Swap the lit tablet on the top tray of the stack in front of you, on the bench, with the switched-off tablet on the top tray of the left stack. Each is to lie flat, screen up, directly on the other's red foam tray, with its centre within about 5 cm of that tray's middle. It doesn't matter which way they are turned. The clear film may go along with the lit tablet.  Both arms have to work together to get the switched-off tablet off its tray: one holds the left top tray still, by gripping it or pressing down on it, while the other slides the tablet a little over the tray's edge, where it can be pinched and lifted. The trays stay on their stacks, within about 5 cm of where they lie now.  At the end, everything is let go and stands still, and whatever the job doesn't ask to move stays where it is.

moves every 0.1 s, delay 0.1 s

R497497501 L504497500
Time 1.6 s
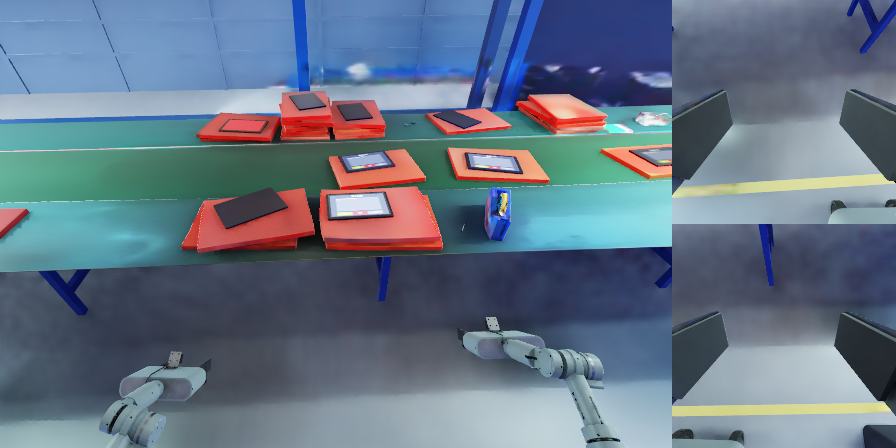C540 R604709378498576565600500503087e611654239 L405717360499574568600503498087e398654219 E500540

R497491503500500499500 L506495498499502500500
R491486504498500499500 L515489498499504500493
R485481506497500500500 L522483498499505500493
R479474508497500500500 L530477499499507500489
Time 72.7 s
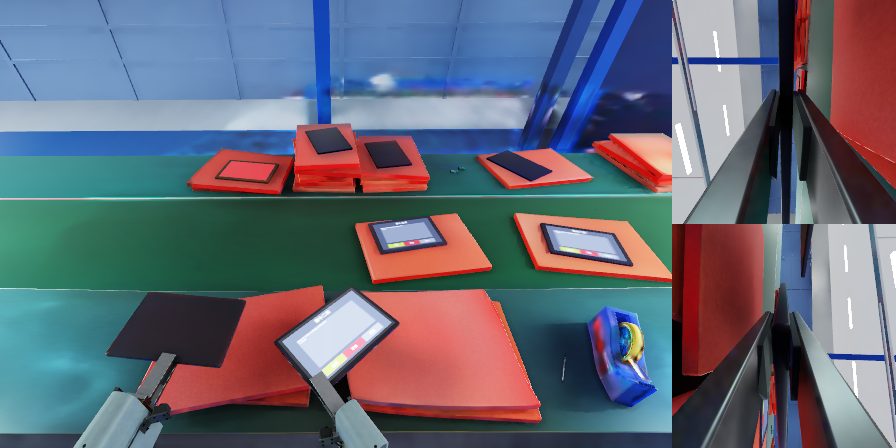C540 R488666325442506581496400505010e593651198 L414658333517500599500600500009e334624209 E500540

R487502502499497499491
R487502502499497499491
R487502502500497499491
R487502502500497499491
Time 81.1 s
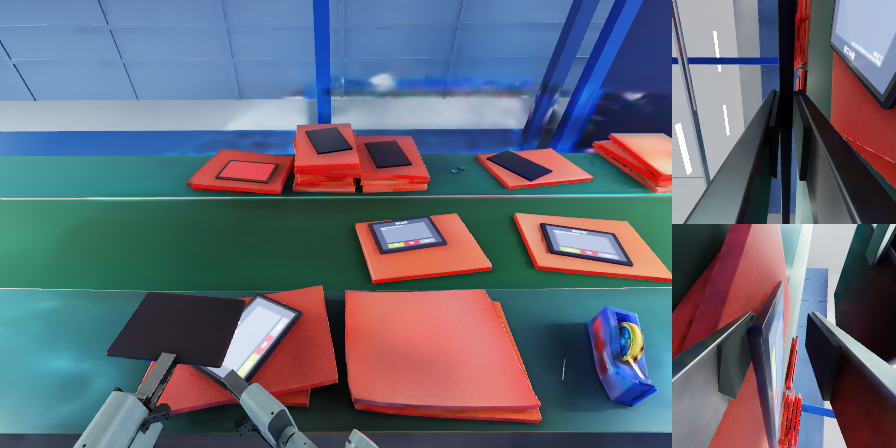C540 R442680330425520563482402510039e577653237 L414658333517500599500600500009e334624209 E500540

R511501491
R510501491
R510501492
R506500495
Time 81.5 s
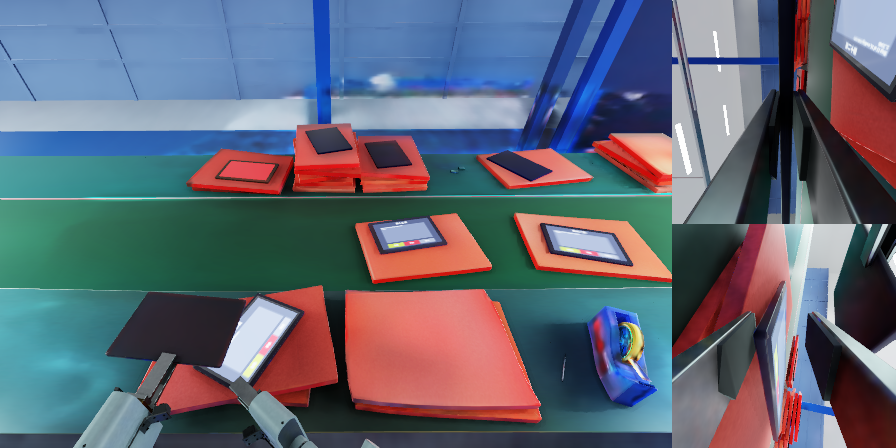C540 R446680326425520563482402510039e582654234 L414658333517500599500600500009e334624209 E500540

R507494494
R510488491
R514484488
R517481486
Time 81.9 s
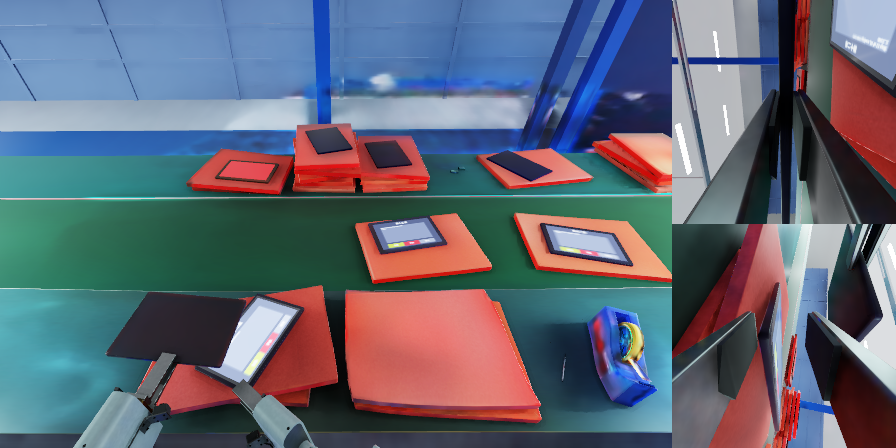C540 R449675323425520563483402510039e586655232 L414658333517500599500600500009e334624209 E500540

R510488491
R503499498
hold
hold
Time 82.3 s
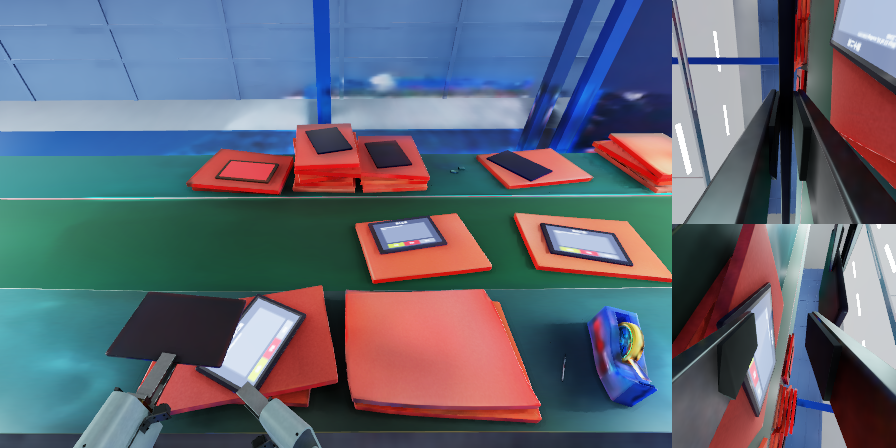C540 R453671320425519563483402510039e591655230 L414658333517500599500600500009e334624209 E500540

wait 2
R505497500500501500500 L505497500499501500492
R510493500 L509494501
R518488499501503500500 L518487503
R526483501501505500500 L526482504499501500492
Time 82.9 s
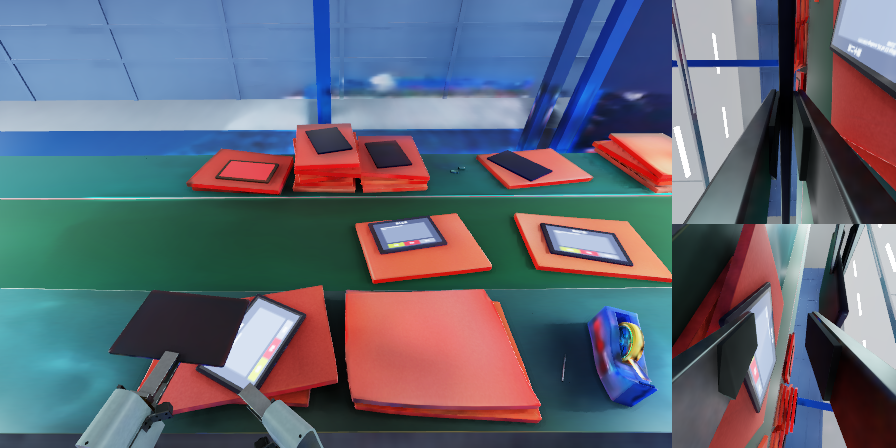C540 R457668320426519565483402510039e593655227 L417655334518501598498600499009e336626209 E500540

R529481500500505501500 L529479504499502499492e513513503
R531480500500505501500 L530479504499502500492e515515504
R532479500501505500500 L531479504
R532479501501505500500 L531478504499502499492
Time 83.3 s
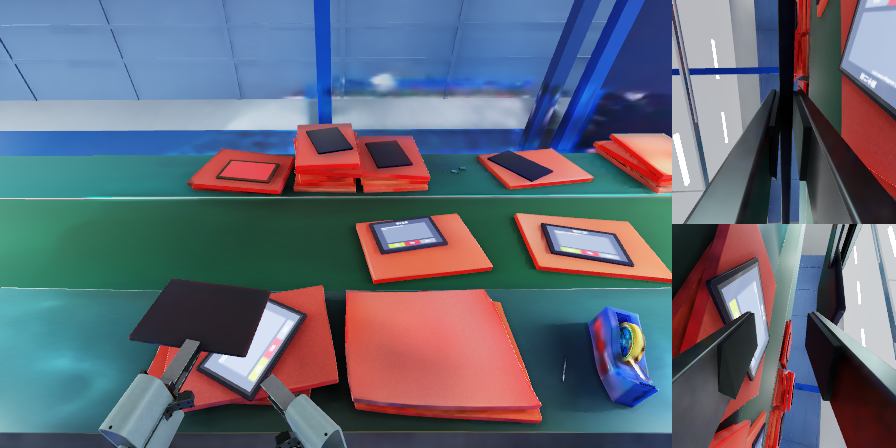C540 R470659320431518570485402510039e599655219 L431646335521503598498600497009e343632210 E500540

R532480501500505501500 L531478504
R532480500500505501500 L531477504499502499491
R530481500501504500500 L531479504
R529481500501504500500 L528479504499501500491
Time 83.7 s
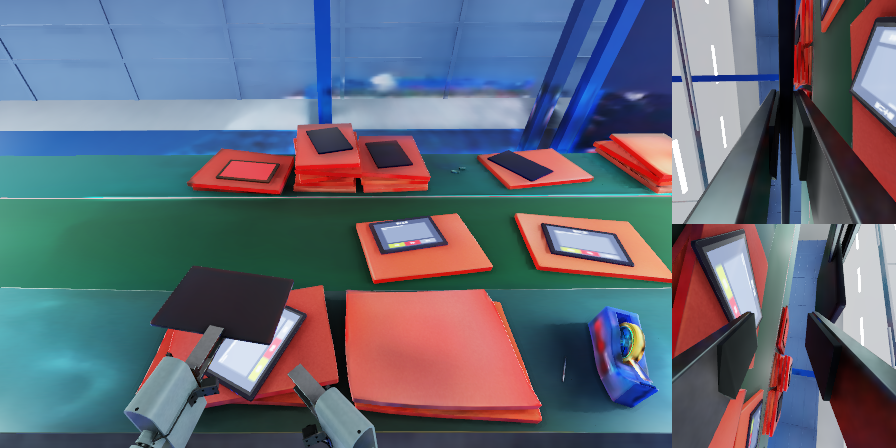C540 R483650320436517575486402511039e605654213 L444637337524504597498600496009e352639215 E500540

R521486500500503500500 L521485503
R513491500500502500500 L517488502501503500492e494498539
R509496500 L510495501e499500518
R508500500500501501500 L509500501500502501492
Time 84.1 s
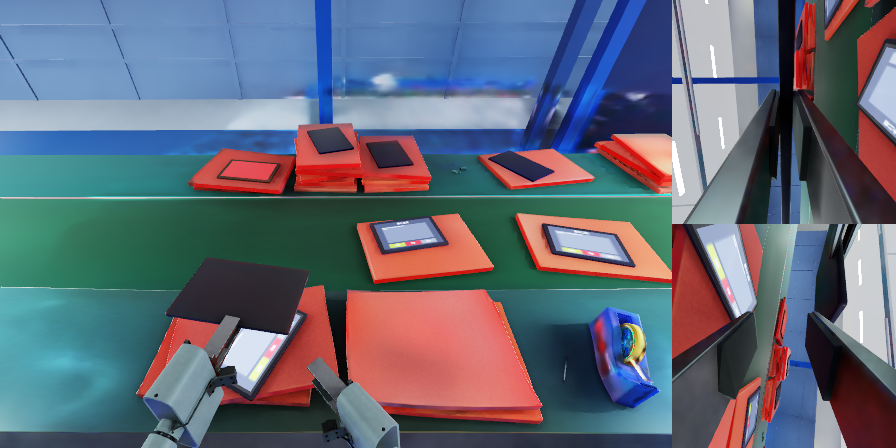C540 R490646320439517577486402511039e608653209 L451632338525505597498600495009e353642227 E500540

R510500501500502501500 L509504501499502501492
R513501501500503500500 L511504501499502501491e518510481
R514501500 L513504502499502500491e523512475
R514501499500502500500 L512506501498502499492
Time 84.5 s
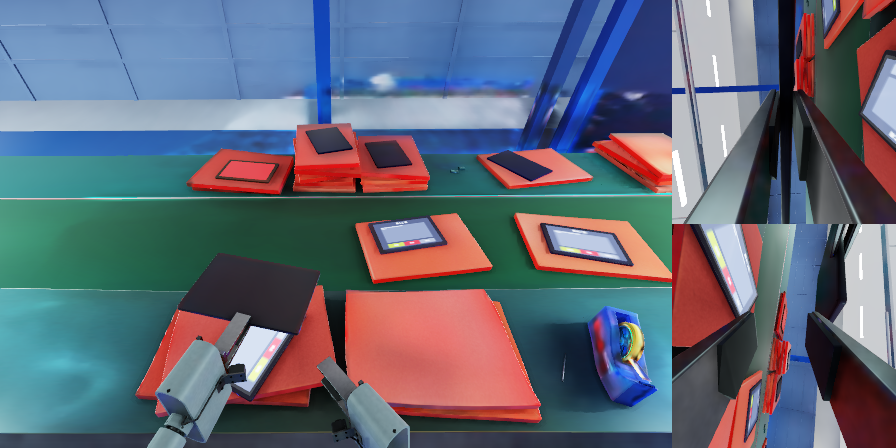C540 R494647321441517579487401511039e610652207 L455633339528506596497600495009e357643226 E500540

R514500500500503500500e501496486 L512505501
R513500500 L512504502499502501491e517507488
R513501500500502500500 L512504502e519508485
R514501501501503500500e501496486 L511506501499501500491
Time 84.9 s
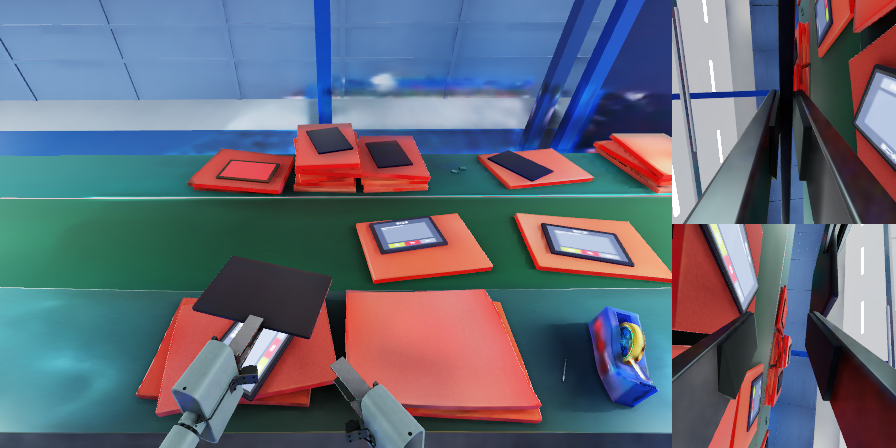C540 R501647321444517581488401512039e612650202 L461636339530509595496600492009e364647221 E500540

R514501500 L512505502499502500492
R514501500500502500500 L513504502499503500491e514505492
R514501501500503500500e500496487 L513504501e517506489
R513501500 L511505501499501500491
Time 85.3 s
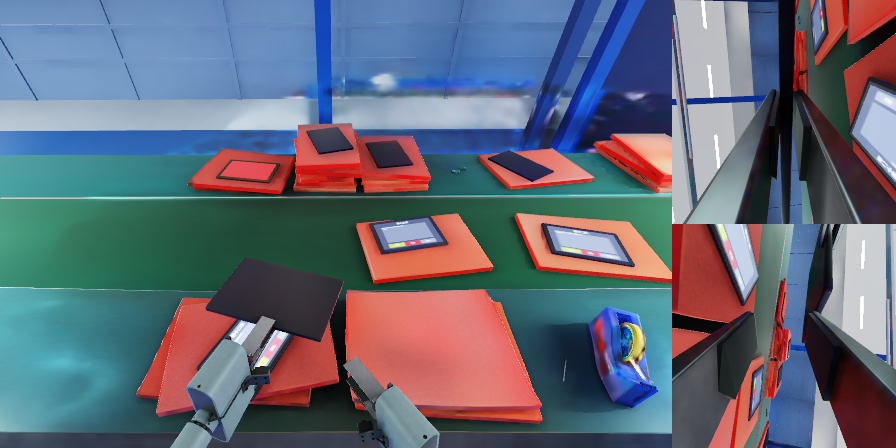C540 R507647321447516583488401512039e614648197 L466639340533510594496599491009e369649219 E500540

R514501500500502501500 L512505501499503500492
R514501500e500495486 L512504502499503500492e513504496
R514501500500502500500 L513505502e517505492
R514501500500503500500 L513505501499501500491
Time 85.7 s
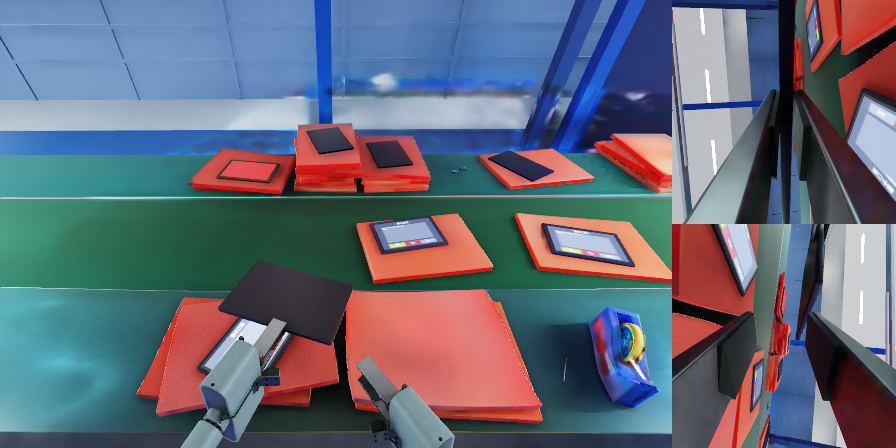C540 R512647321449515584489401511039e614647193 L471640340536511592495599490009e373650218 E500540

R514501500500503500500 L513504501498502501491
R514501500500503500500 L512504502499503501491
R514500500 L513504502e514503494
R513501500500502501500e506496494 L512504502499502500491e518504491
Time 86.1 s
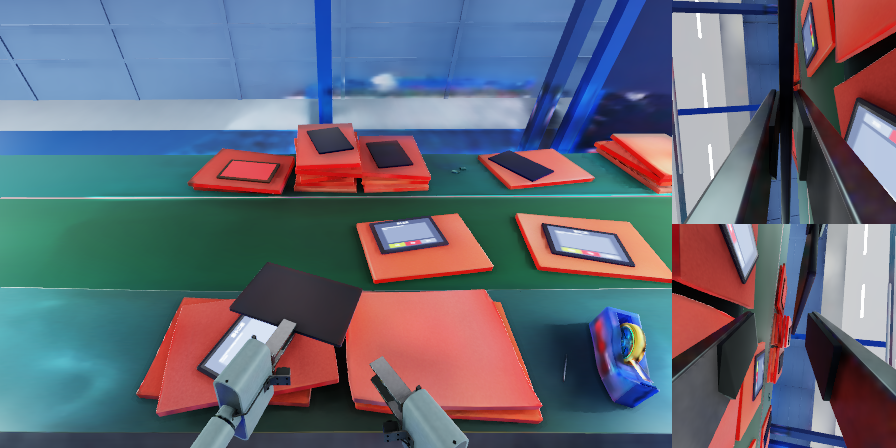C540 R519647321453515587490401511039e615644188 L477643341540513591493599489009e377651220 E500540

R513501500 L512505501
R514501500500502500500 L512505501499502500491
R514500500500503500500e498495488 L513505501499503500491
R514500500 L513504502499502500491e511502500
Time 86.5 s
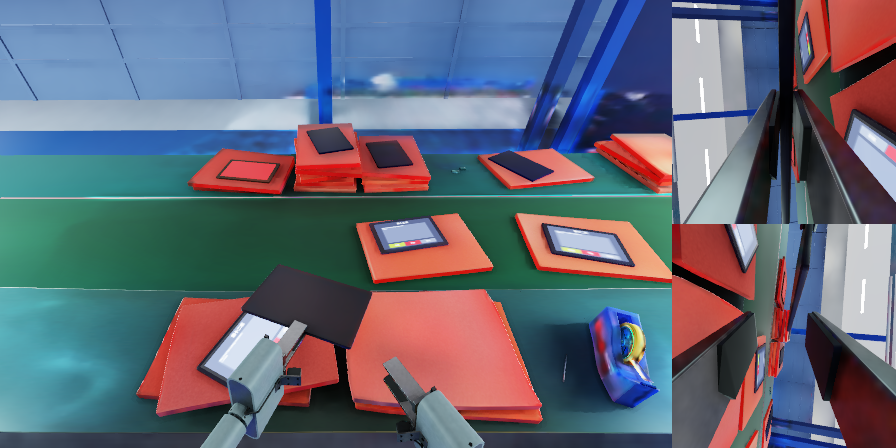C540 R525648321455514588491401511039e617642185 L482645342542515590493599487009e383653219 E500540

R514501500500502500500 L513504501499502501491e514503497
R514501500500503500500e497495489 L513504501499502500491
R513501500 L512504502499502500491
R514501500500502500500 L513504502499502500491
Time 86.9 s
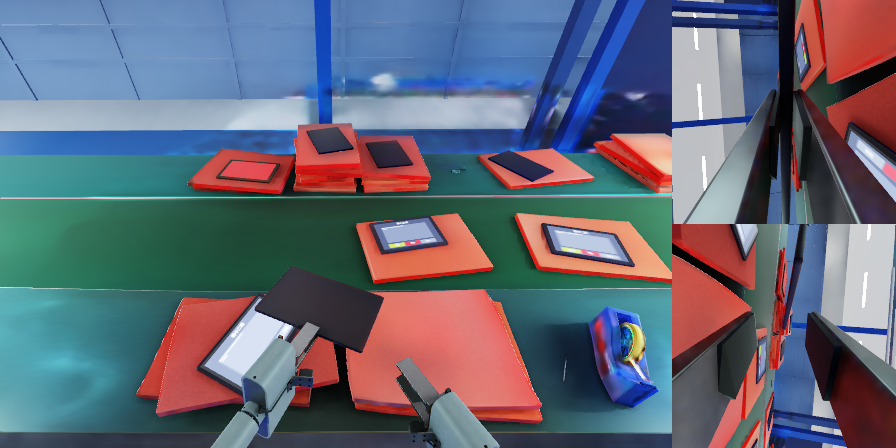C540 R531647322458514590492401512039e617640181 L487648343544517588492599485009e387654220 E500540

R514500501501503500500e497495489 L513504501499503500491e512502499
R513501500 L513504501e513502497
R514501500500502500500 L513505501499502500491
R515501500500503500500e498495490 L513505501
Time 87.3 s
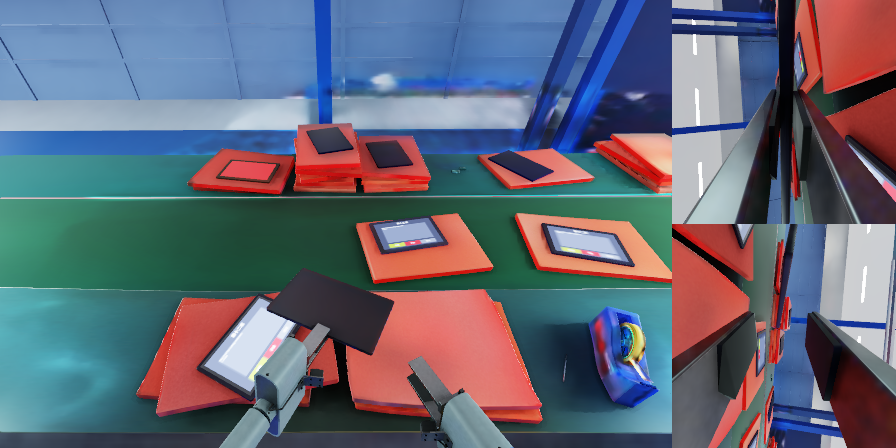C540 R537648322461513591492401511039e617638178 L493650343547519586491598484009e390654221 E500540

R514500500 L513503502499502501491e511502502
R513500500500502501500 L513504502499503500491
R513500500500503500500e496495491 L512504502499502500491
R514502500 L512504501
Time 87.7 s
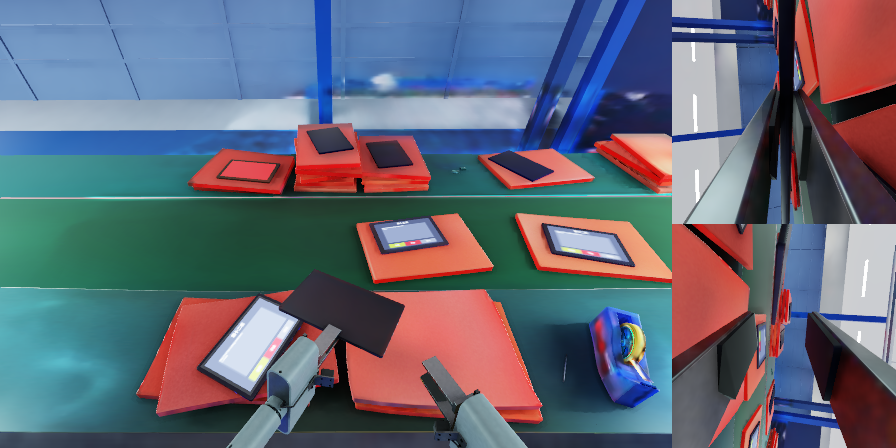C540 R542648322464513592493401511039e618636175 L498652343550520584490598483009e394655222 E500540

R514501500500502500500 L513503501499501500491e515501498
R514500500501503500500e496495491 L514504501e516501496
R514501500 L513505502499501500491
R514501500500502501500 L512504502
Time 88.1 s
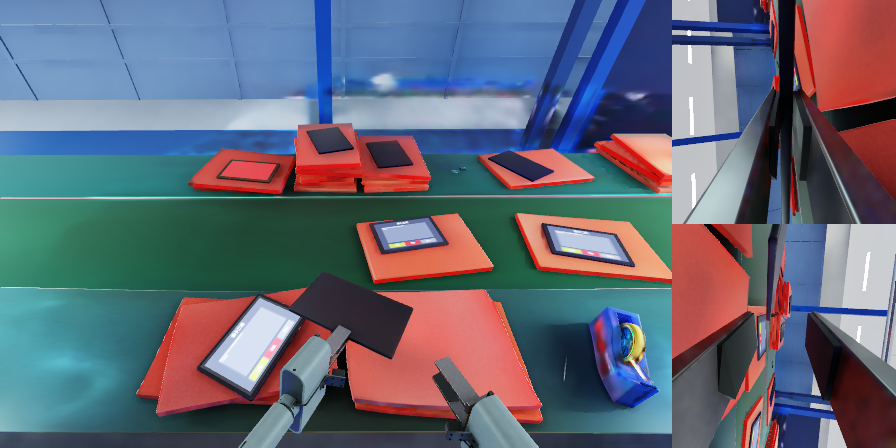C540 R548648322467512594493401511039e617634172 L503654344551522583489598481009e399655223 E500540

R514500500e496495492 L512503502499501500491e514500498
R513501500500502500500 L513504501499502500491e516500496
R515502500499503501500 L513505501
R514501500500503500500 L513505501499501500491
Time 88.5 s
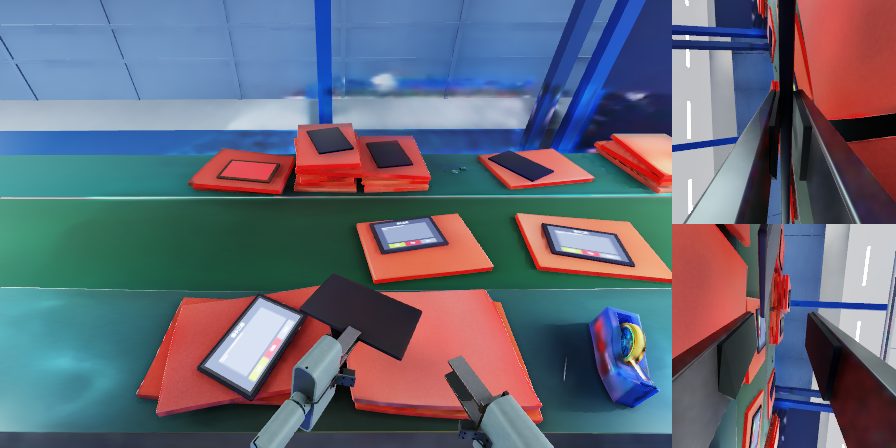C540 R555648322471512595495401511039e617632169 L509656345553523582488597481009e404655223 E500540

R514501500 L513504501
R513501500500502501500 L513503502499501501491
R514500500500503501500 L513504501
R514501500 L513503502499501500491e513499500
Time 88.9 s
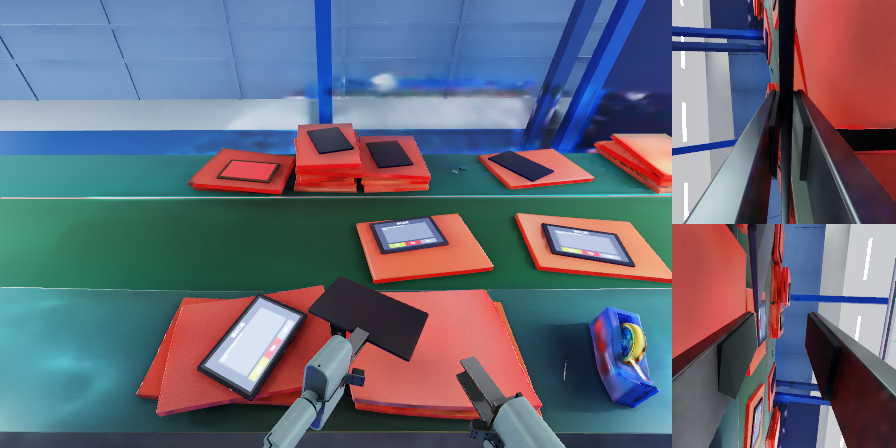C540 R561648322474511596495401511039e617630167 L514659346553525581486597479009e408655225 E500540

R514501500500502500500 L513504502
R514500500500503500500 L513504501499501500491
R513500500 L513504501
R513501500500502500500 L513504501499501500491
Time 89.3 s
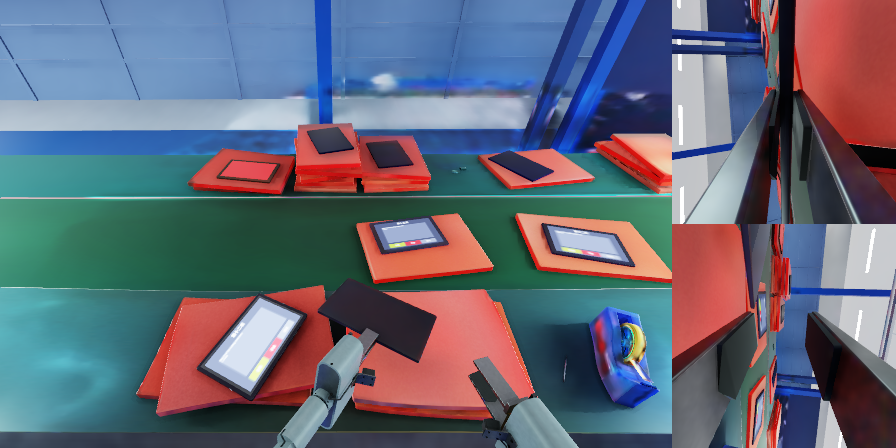C540 R566648322477511597496401511039e617629165 L519661346554527580486596477009e413655226 E500540

R514501500501503500500 L513504501
R514500500 L513504502499501500491
R514501500500502500500 L513504502
R514501501500503500500 L513503501499502500491
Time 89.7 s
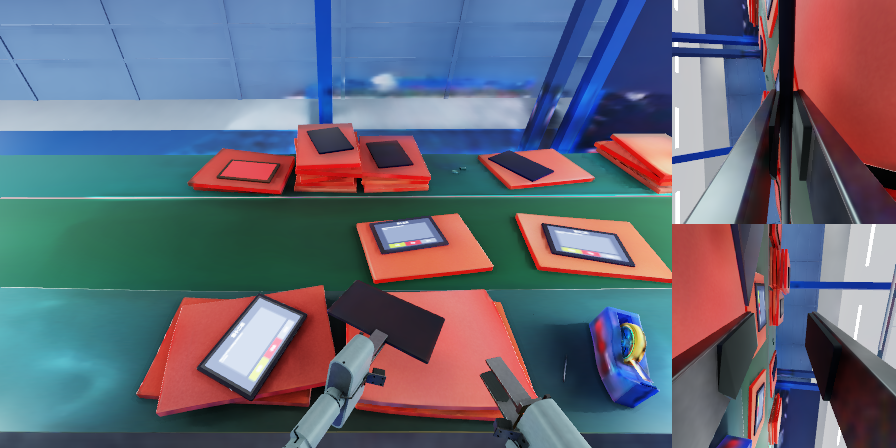C540 R573648323480510597496401510039e617627164 L525663347554528579485596476009e417655228 E500540

R514500500 L513504501e505499510
R513500500500502500500 L513503502499501501491
R513501500500502500500 L513504501
R514500500500502501500 L514503501
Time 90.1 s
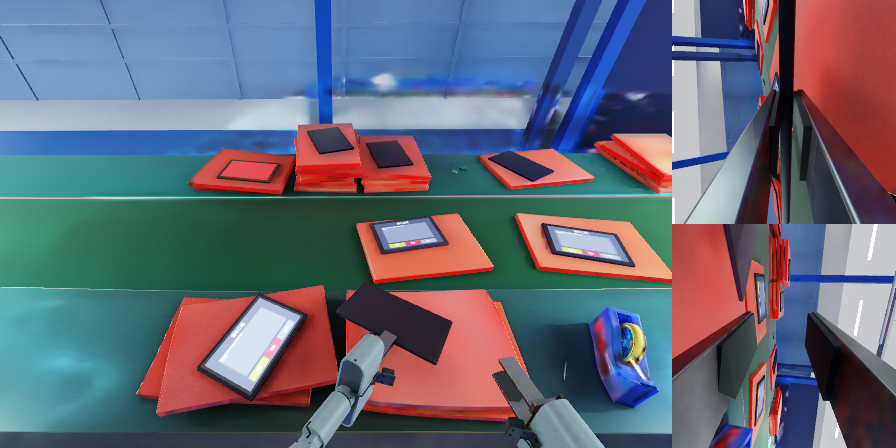C540 R578648323483510598497401510039e618626163 L529665347555530578484595474009e419654231 E500540

R514500500500503500500 L513504502499501500491
R514501500 L513504501e504499511
R514501500501502501500 L513503501499502500491
R514500500501502501500 L513503502
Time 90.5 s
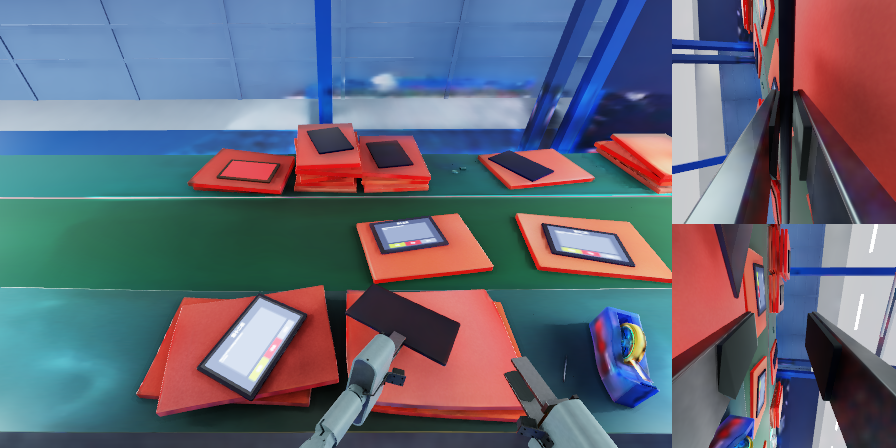C540 R584648323487509599498400509039e618625162 L535667348557532576484595473009e423653234 E500540

R508501500 L508501502
R507500500500502500500 L507502500
R510500500 L510503501499501500491
R508500500 L508502501
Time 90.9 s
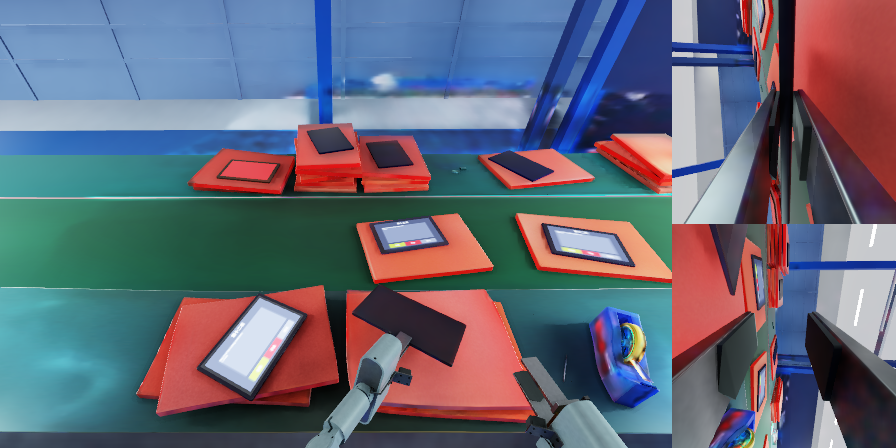C540 R588648323489509599499400509039e618625161 L538669349557532576483595472009e425653236 E500540

R507500500500501500500 L507501501
R508501500 L509502500
R508501500500502500500 L508502500499501500491e502498510
R506500501e496500499 L505501500e498499511
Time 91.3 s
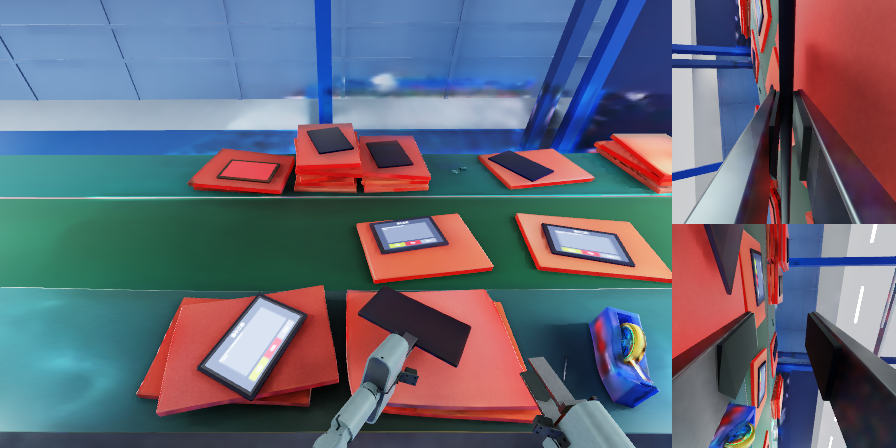C540 R592648323491509599499400509039e618624161 L542670349558533575483594471009e427652238 E500540

R505500500 L504500501
R506500500 L505501501
R506500500500501500500 L505501500
R505500500 L505500500
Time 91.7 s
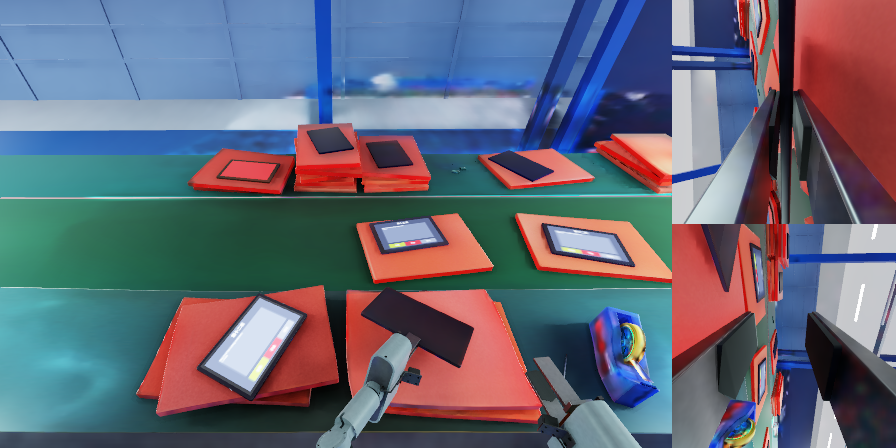C540 R594648323492509599499400509039e618624161 L543671349558533574482594471009e427652240 E500540

R505500500 L504500500e500499507
R505500500500501500500 L504501500499501500491e499499508
R504500500 L504500500
R503500500 L503500500
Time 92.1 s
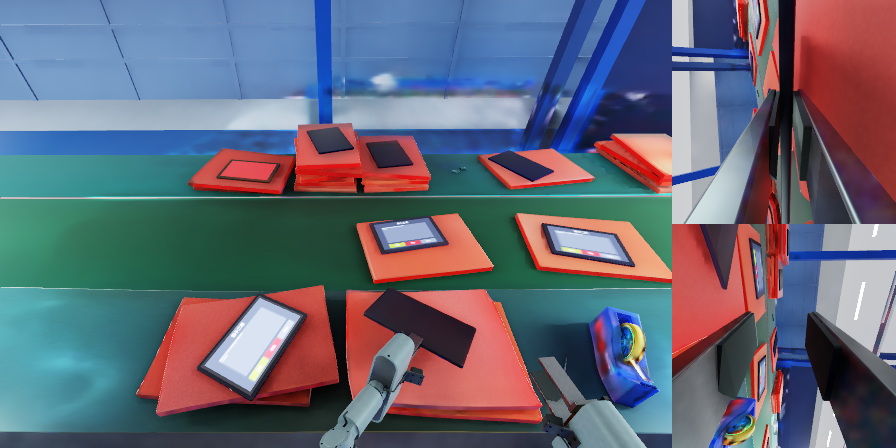C540 R596648323493509599499400509039e618624160 L545671349558534574482594471009e428651241 E500540

R503500500 L503500500
R503500500500501501500 L503500500
R503500500 L503500500
R503500500 L502501500
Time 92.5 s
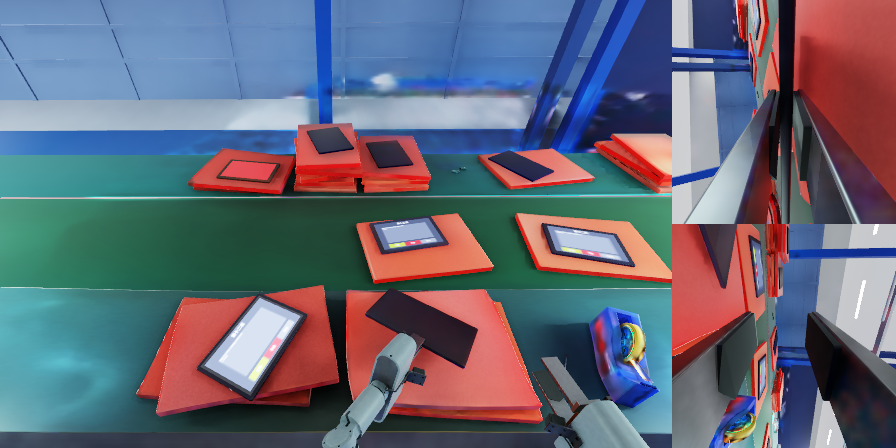C540 R597648323494509599500400509039e618623160 L546672349558534574482594471009e428651242 E500540

R503500500 L503500500
R503500500 L502500500e499499506
R503500500500501500500 Le498500506
R503500500
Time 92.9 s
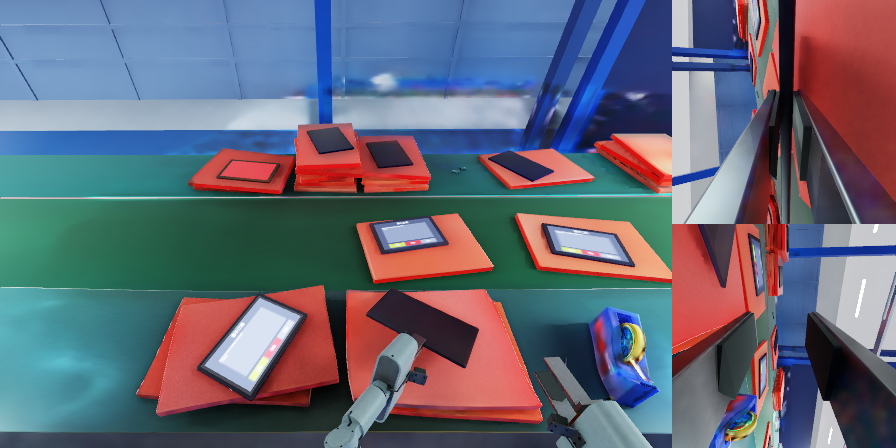C540 R598648323495509599500400509039e619623160 L546672350558534574482594471009e429651242 E500540

R503500500
R503500500
hold
hold
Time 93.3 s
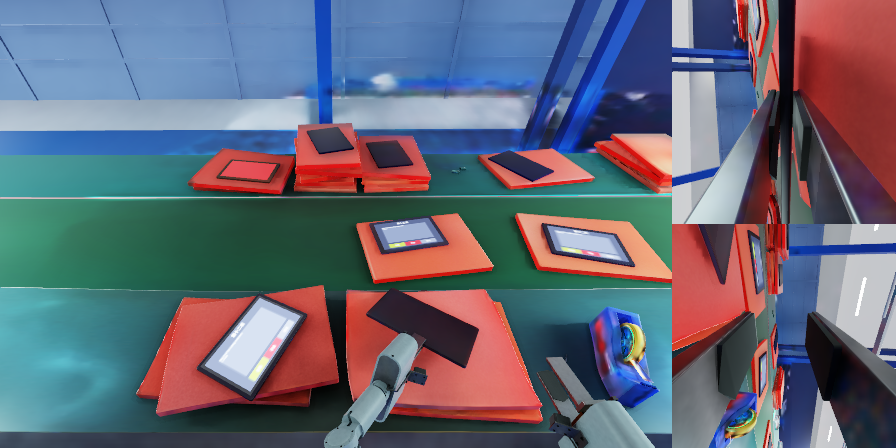C540 R599648323495509599500400509039e618623160 L546672350559534574482594471009e428651243 E500540

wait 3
L500501500
L500503500
L500502500
L500502500
L500503500
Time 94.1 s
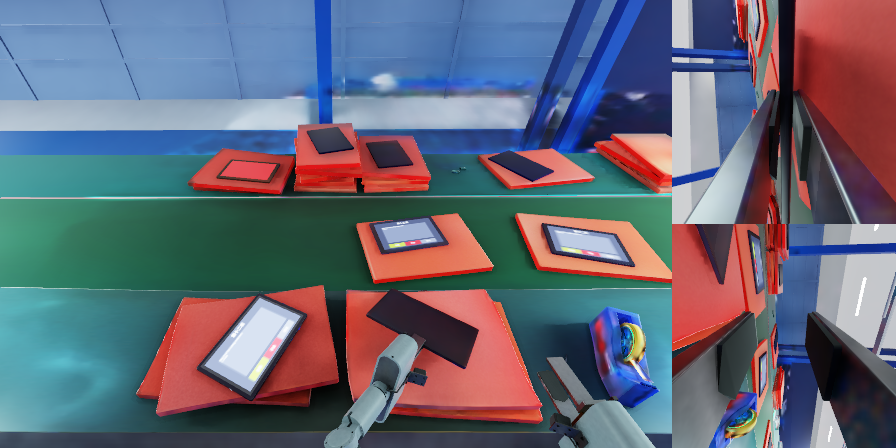C540 R599648323495509599500400509039e619623160 L547672350559534574482594471009e428651243 E500540

L500502500
L500502500
L500503500
L500503500
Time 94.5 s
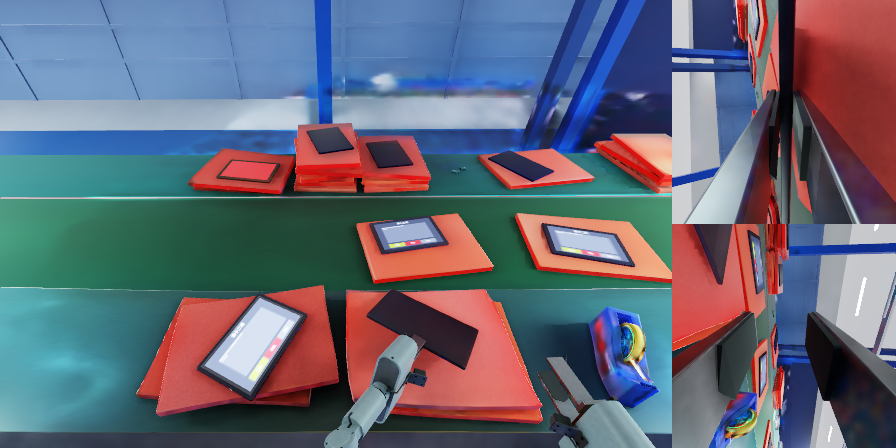C540 R599648323495509599500400509039e619623160 L546673350559534574482594471009e429651242 E500540

L500502500
L500503500
L500502500
L500502500
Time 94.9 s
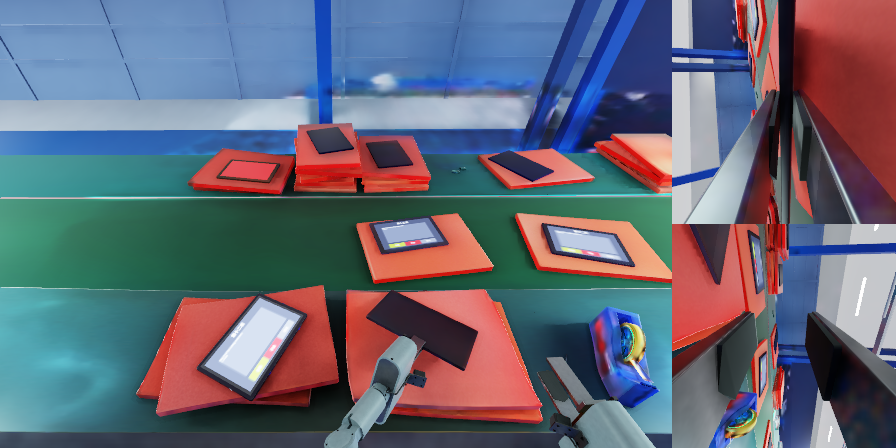C540 R599648323495509599500400509039e619623160 L546674350559534574482594471009e429651242 E500540

L500503500
L500502500e498500505
L500502500e498500505
L500503500
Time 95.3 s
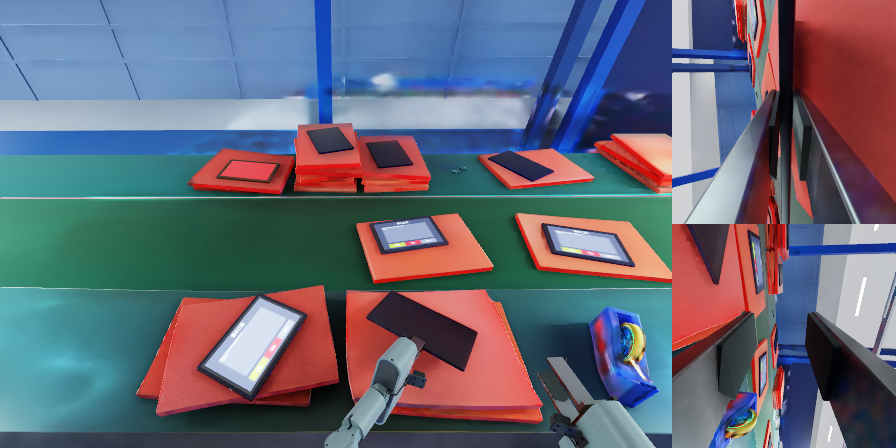C540 R599648323495509599500400509039e619623160 L547675350559534574482594471009e428651243 E500540

L500503500
L500500500
L500500500
hold
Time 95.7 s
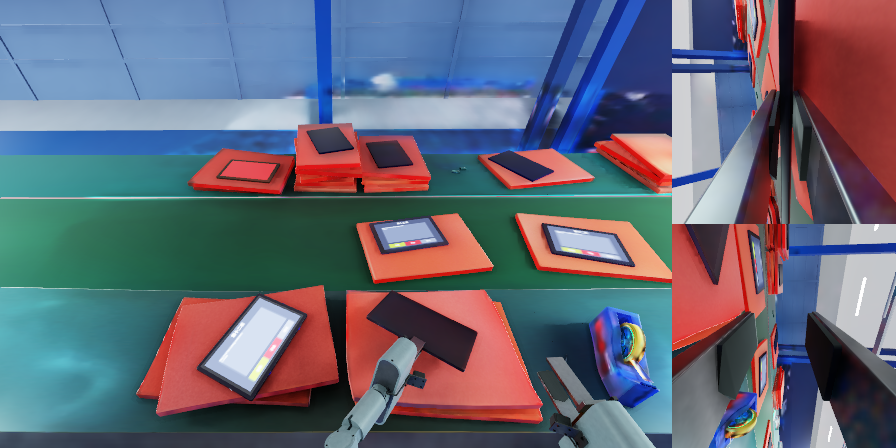C540 R599648323495509599500400509039e619623160 L547675350559534574481594472009e428651243 E500540

hold
L500501500500500500540
L500501500500500500540
L500500500500500500540
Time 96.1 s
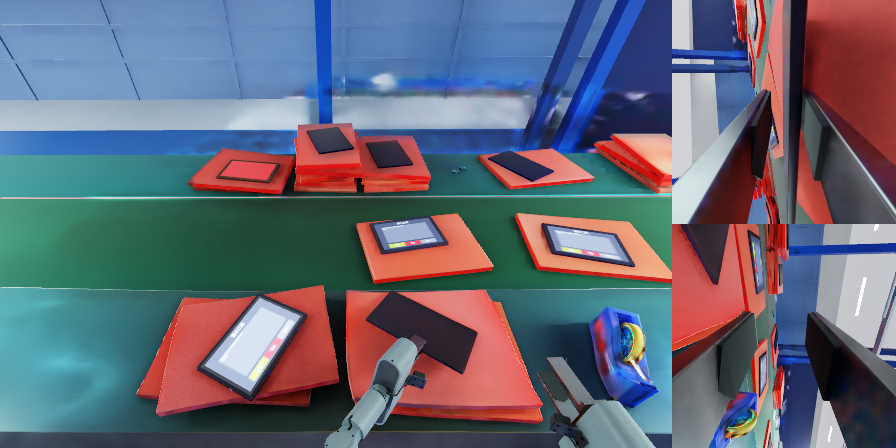C540 R599648323495509599500400509039e619623160 L547676350559534574482594472043e428651243 E500540

L500499500500500500540
L500500500500500500529
L500500500500500500509
hold
